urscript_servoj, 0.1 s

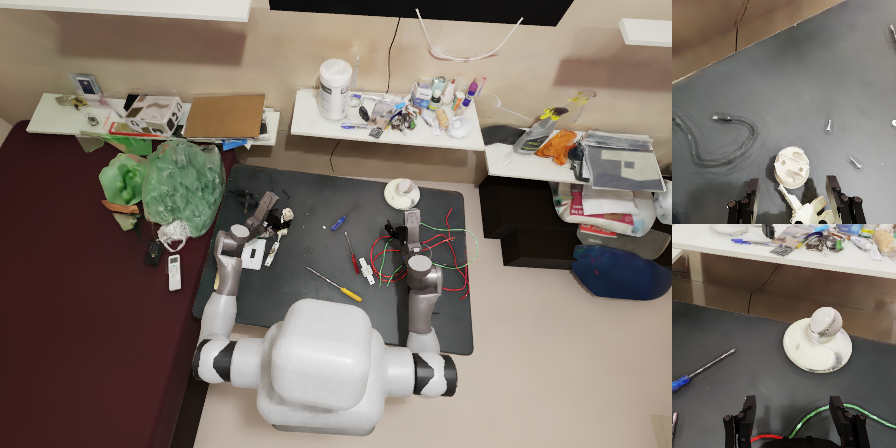R joints -7 14 0 -126 6 60 6, 472 -227 152, 82 12 -56, 16 -99 2, 70. L joints -5 21 4 -99 9 46 -45, 507 202 50, 60 -43 -67, -58 -81 0, 63. Camera 25 -13 1238, 36 1 -93, 6 -100 2
servoj([-0.1178, 0.2409, 0.0072, -2.1990, 0.1128, 1.0558, 0.1089]) # right
rq_move(0) # right
servoj([-0.0868, 0.3656, 0.0626, -1.7336, 0.1493, 0.8094, -0.7850]) # left
rq_move(28) # left

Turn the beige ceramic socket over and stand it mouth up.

servoj([-0.1072, 0.3471, 0.0801, -1.6960, 0.1571, 0.7932, -0.7697]) # left
rq_move(45) # left
